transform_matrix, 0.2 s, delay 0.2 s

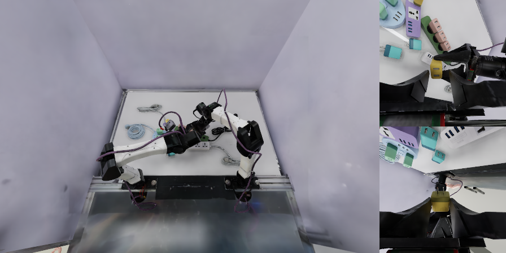R 228 17 164, -30 59 -75, -73 -65 -22, 41. L 208 27 189, 72 0 -69, 49 -71 51, 52. Camera -167 11 944, 52 -1 -86, -1 -100 0
right matrix: 0.617 -0.727 -0.302 0.228 -0.477 -0.651 0.590 0.017 -0.625 -0.220 -0.749 0.164; gripper: 0.041
left matrix: 0.488 0.493 0.720 0.208 0.708 -0.706 0.004 0.027 0.511 0.507 -0.694 0.189; gripper: 0.052

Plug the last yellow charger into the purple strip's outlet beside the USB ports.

right matrix: 0.617 -0.727 -0.303 0.228 -0.476 -0.651 0.592 0.017 -0.627 -0.220 -0.747 0.164; gripper: 0.000
left matrix: 0.496 0.496 0.713 0.209 0.697 -0.717 0.013 0.031 0.517 0.490 -0.701 0.180
